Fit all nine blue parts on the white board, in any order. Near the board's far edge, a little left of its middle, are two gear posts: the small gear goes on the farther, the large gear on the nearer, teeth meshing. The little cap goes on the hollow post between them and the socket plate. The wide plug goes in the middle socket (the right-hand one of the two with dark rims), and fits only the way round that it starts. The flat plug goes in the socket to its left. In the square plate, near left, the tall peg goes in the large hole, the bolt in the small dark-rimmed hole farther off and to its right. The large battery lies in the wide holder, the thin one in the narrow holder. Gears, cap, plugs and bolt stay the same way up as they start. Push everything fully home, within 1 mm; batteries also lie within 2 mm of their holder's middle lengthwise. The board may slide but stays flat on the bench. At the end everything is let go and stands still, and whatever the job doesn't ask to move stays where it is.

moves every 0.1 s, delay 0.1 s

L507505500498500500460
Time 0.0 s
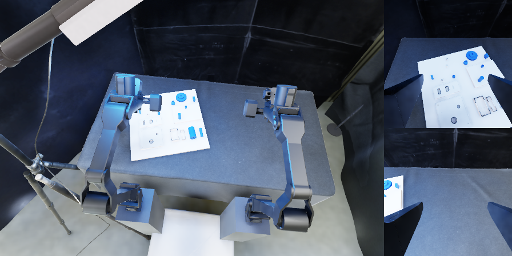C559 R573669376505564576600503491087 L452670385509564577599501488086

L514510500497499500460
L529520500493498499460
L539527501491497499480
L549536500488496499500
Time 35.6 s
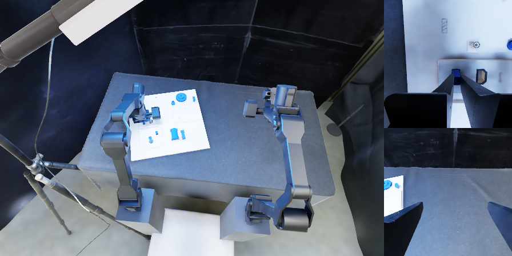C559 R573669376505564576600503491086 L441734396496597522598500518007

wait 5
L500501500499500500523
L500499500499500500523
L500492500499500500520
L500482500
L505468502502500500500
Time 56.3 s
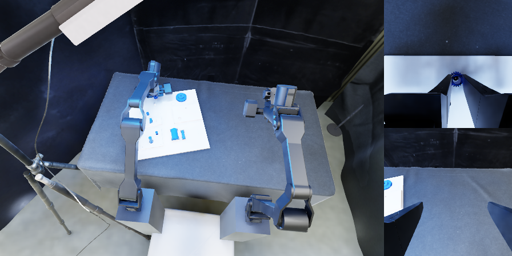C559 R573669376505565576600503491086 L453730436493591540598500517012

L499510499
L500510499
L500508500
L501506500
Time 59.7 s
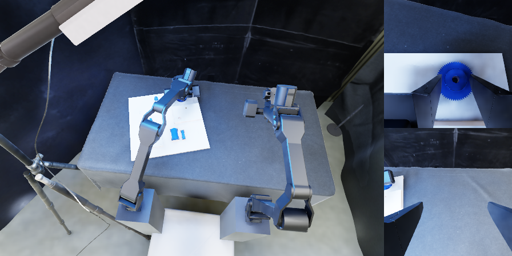C559 R573669376505565576600503491086 L488730439489581558598501517037

hold
hold
hold
L499504500499500500511
L499507501500500500511
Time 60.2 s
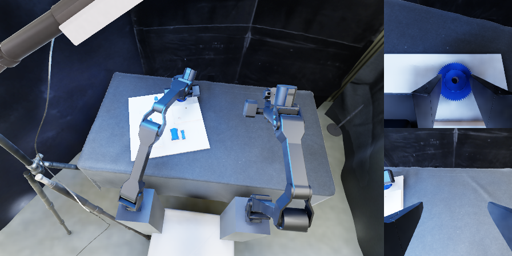C559 R573669376505565576600503491086 L488730440489581558598500517039

L500509501500500500506
L500510500
L500506500
L500504500
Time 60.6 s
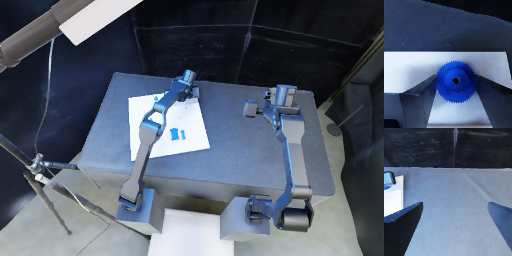C559 R573669376505565576600503491086 L488733440489581558598500518048

hold
hold
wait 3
L500501499500500500460
L500500499500500500460
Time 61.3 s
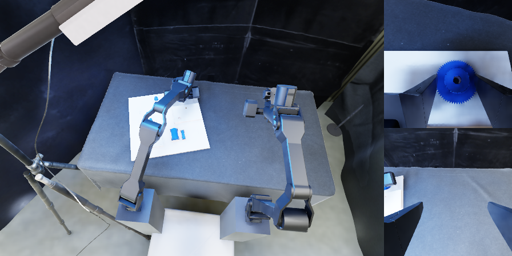C559 R573669376505565576600503491086 L488734440489581558598500518041

L500500500500500500466
L501499501500500500472
L501499500500500500472
L500500500500500500472
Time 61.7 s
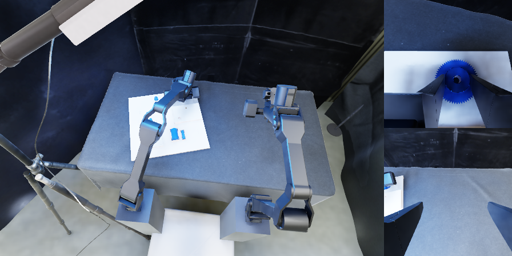C559 R573669376505565576600503491086 L488734440489581558598500518029

L498493499
L499484499
L482481492
L465481486
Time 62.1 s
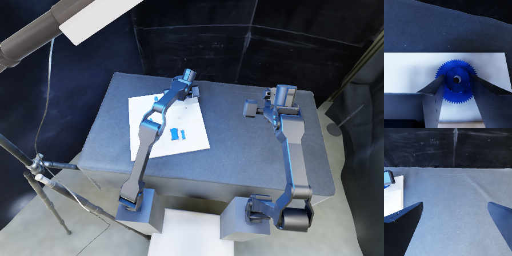C559 R573669376505565576600503491086 L487730439489581558598500517029

L447488480
L440491477
L443496477500500501490
L449496480
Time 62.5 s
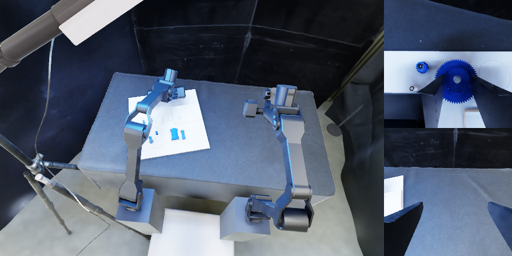C559 R573669376505565576600503491086 L466725432489581558598500518029

L464501485
L473505490
L488510495
L496511498
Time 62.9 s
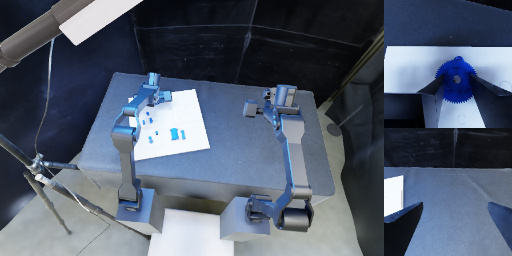C559 R573669376505565576600503491086 L452726427489581558598500518029

L501506501
L500503500
hold
hold
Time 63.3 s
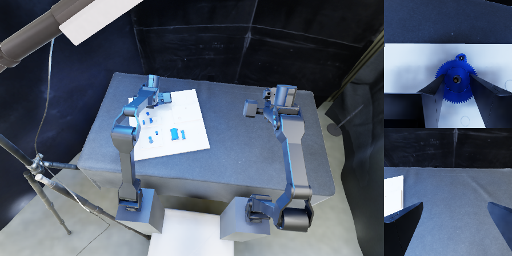C559 R573669376505565576600503491086 L452728426489581558598500518029

hold
L500501500
L500503499500499500490
L500505499
L500505500
L501507500
L500509500
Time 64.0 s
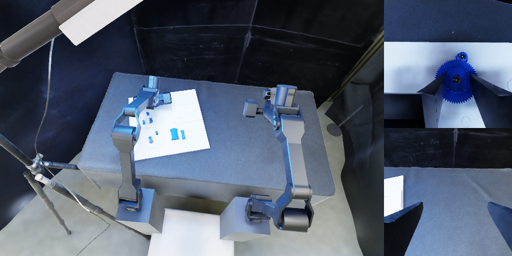C559 R573669376505565576600503491086 L452730426489581558598500518029

L500510500
L500510500
L500508500
L500507500
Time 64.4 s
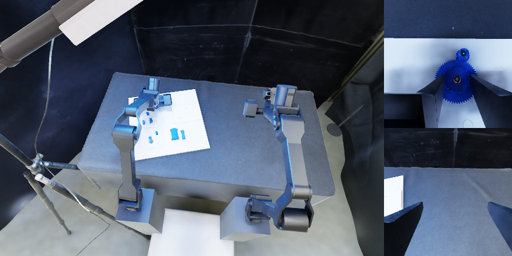C559 R573669376505565576600503491086 L452733426489581558598500518029

L500504500
hold
hold
hold
